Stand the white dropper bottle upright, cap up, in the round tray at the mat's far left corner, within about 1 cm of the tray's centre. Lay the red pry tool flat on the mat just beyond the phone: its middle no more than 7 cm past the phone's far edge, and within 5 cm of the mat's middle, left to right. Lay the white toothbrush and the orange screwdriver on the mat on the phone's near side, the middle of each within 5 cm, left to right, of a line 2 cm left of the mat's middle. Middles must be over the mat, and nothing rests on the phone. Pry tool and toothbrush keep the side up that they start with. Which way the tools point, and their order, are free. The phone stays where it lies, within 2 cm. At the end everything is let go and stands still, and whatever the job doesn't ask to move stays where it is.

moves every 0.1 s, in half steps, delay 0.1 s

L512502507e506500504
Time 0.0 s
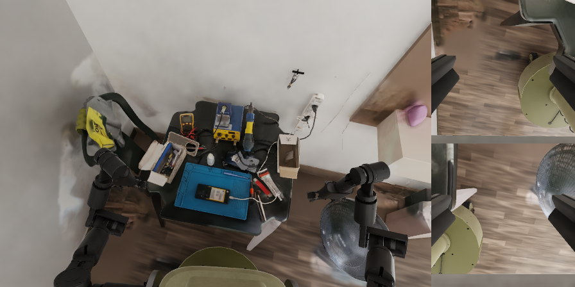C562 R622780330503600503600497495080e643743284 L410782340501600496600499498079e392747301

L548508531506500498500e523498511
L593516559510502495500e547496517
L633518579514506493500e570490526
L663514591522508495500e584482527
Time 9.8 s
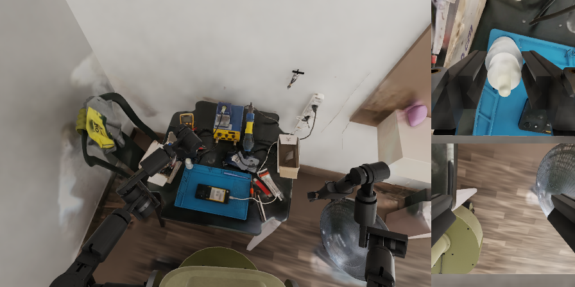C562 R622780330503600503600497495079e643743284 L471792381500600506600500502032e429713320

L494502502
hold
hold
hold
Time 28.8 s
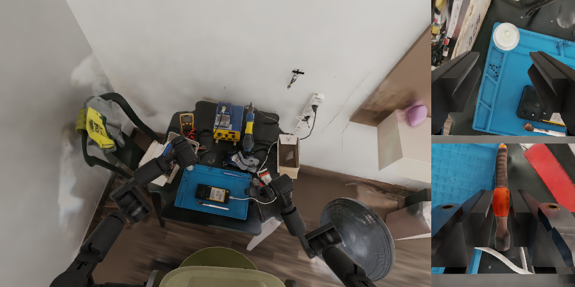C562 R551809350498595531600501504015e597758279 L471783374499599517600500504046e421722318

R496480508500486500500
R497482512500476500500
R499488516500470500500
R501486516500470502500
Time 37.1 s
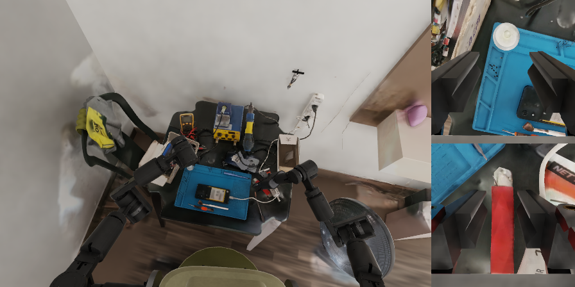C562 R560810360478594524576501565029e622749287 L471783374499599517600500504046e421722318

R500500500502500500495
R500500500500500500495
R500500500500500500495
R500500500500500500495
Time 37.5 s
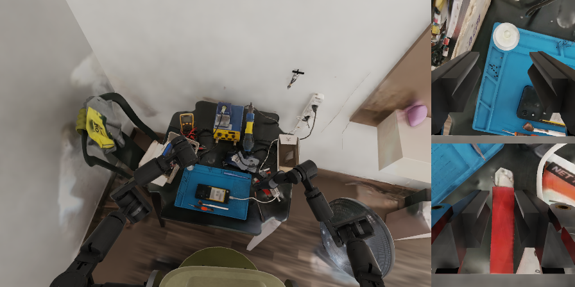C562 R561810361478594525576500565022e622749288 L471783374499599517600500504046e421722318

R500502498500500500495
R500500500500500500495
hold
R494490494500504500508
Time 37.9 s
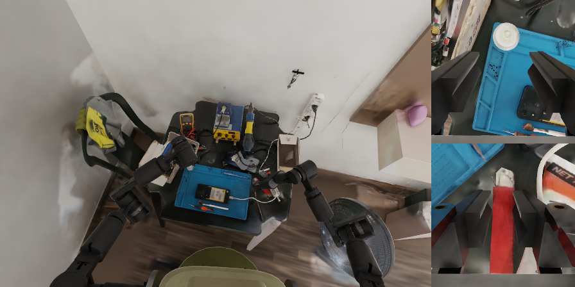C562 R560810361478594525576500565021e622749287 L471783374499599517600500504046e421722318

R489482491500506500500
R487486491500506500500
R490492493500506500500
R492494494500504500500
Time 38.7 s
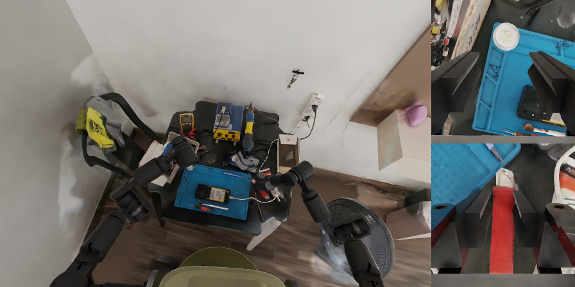C562 R556806358479594525578501563020e620749288 L471783374499599517600500504046e421722318

R492474504500486500500
R496484504502494500500
R498494502
hold
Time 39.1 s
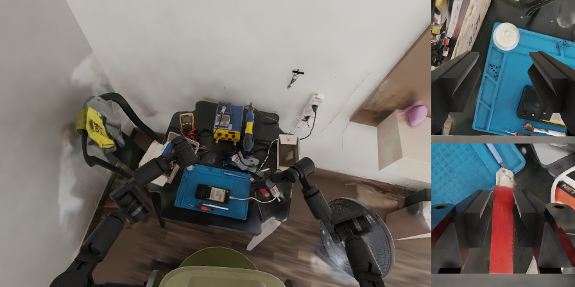C562 R555803358477594524573500568021e619747290 L471783374499599517600500504046e421722318

hold
hold
R494500506500498502500e496498502
R479498519500494502500e478492509
R458494532500488502500e457486518
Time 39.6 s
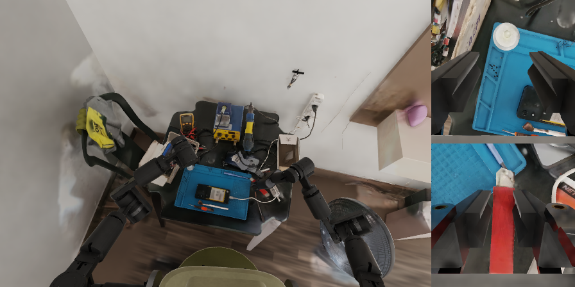C562 R554803359477594524572501569021e618746291 L471783374499599517600500504046e421722318

R432490542502480504500e437478526
R414492541502474504500e425472526
R402494534502470504500e413464527
R393496520502466504500e409458521
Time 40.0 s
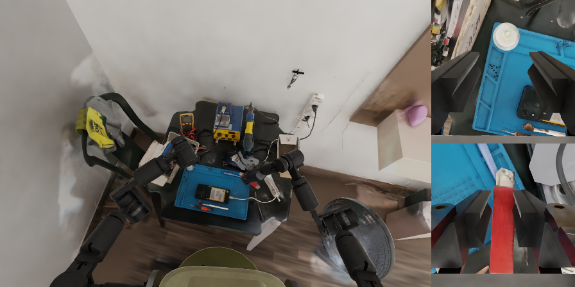C562 R539802367471594520559501580021e605741296 L471783374499599517600500504046e421722318

R390500504500464502500e409452517
R393504486500462500500e412450511
R398502474500464500500e420452504
R414504467500468500500e432458500
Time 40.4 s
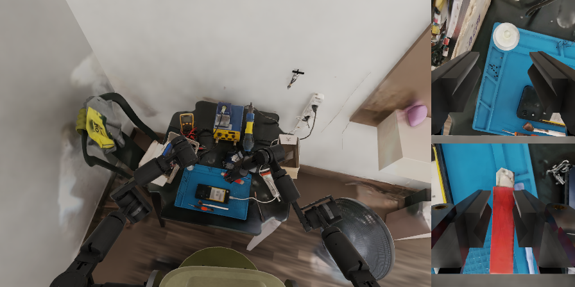C562 R517803366466593512535501594021e587732299 L471783374499599517600500504046e421722318

R436504470500474500500e450468497
R461502480500486498500e470480498
R484500493e488492499
hold
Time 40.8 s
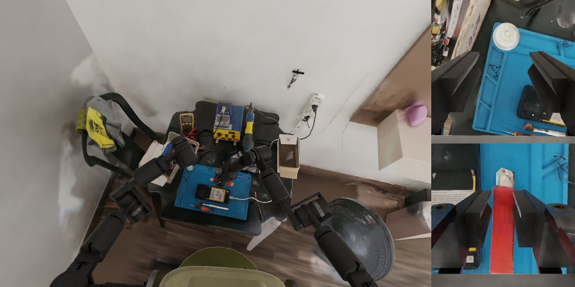C562 R506804361465594506520501598021e577726299 L471783374499599517600500504046e421722318

hold
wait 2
R502506502500496500500
R502514504
R500516506500496502500
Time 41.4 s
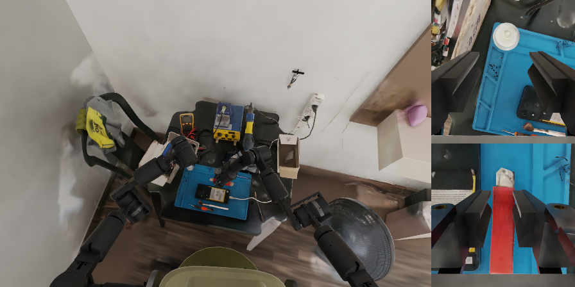C562 R506805361465594506519501598021e577725299 L471783374499599517600500504046e421722318

R500516504
R500514502
R500512500
R498508500
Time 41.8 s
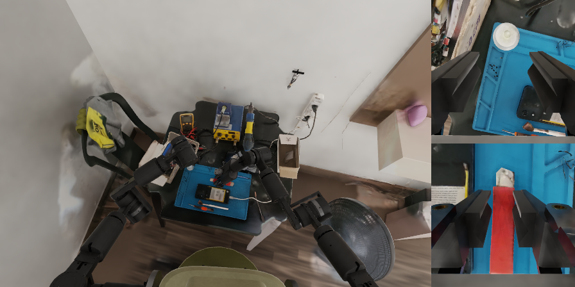C562 R506808362464593506517501599021e576724299 L471783374499599517600500504046e421722318

R500508502e498488504
R500504500500498500514
R500500500500498500512
R498500500500500500508
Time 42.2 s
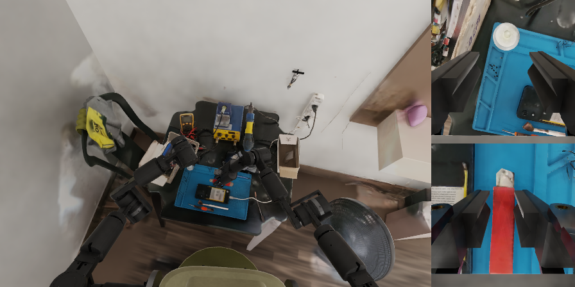C562 R506809362464593505516501599027e576722300 L471783374499599517600500504046e421722318

R500500502
hold
hold
R500488500
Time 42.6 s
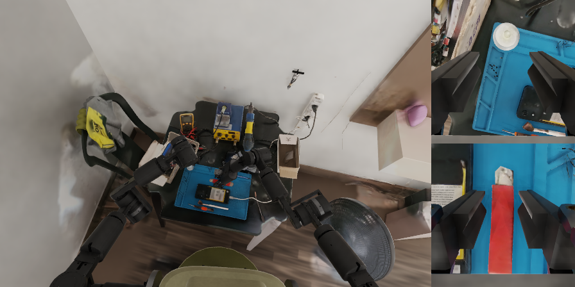C562 R506810362465593505516501599031e576722300 L471783374499599517600500504046e421722318

R500476500
R498474500
R500476500
R500474500
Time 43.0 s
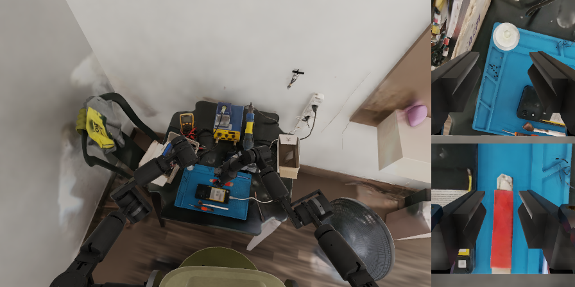C562 R505805362464593505516501599031e576722300 L471783374499599517600500504046e421722318

R502474500
R502474502500500500512
R502474502500500500512
R500474500500500500522
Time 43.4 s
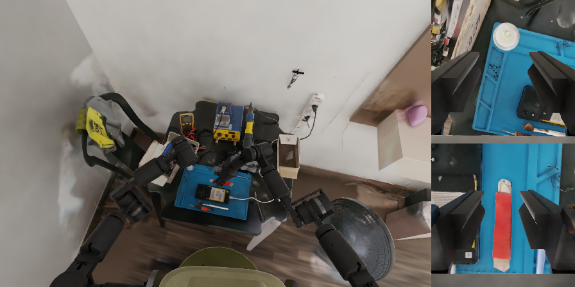C562 R505800362464593505516501599037e577721300 L471783374499599517600500504046e421722318

R500474500500500500515
R500486502500500500510
hold
hold
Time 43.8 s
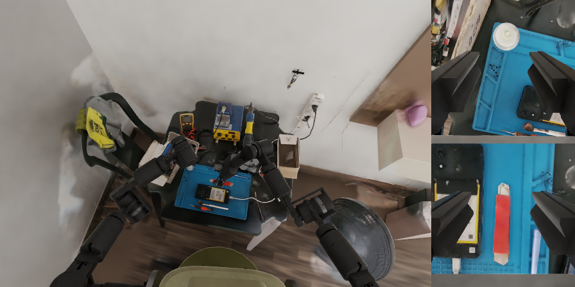C562 R505795362464593505516500599054e578720301 L471783374499599517600500504046e421722318

hold
hold
hold
hold
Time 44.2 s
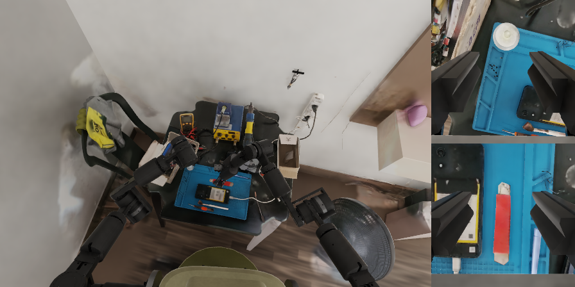C562 R506795362464593505516501599054e578720301 L471783374499599517600500504046e421722318

hold
hold
hold
hold
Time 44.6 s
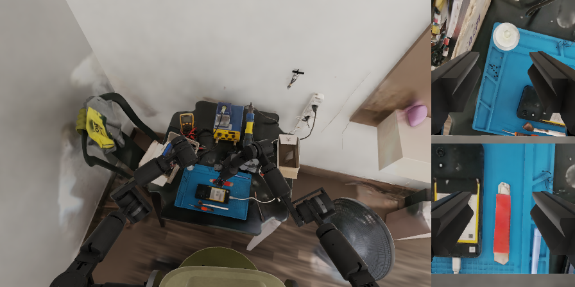C562 R506795362464593505516501599054e578720301 L471783374499599517600500504046e421722318

hold
hold
hold
hold
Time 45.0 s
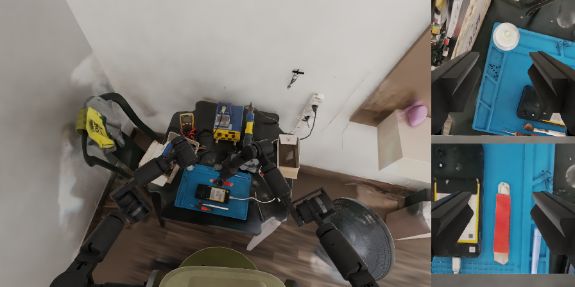C562 R506795362464593505516501599054e578720301 L471783374499599517600500504046e421722318

done
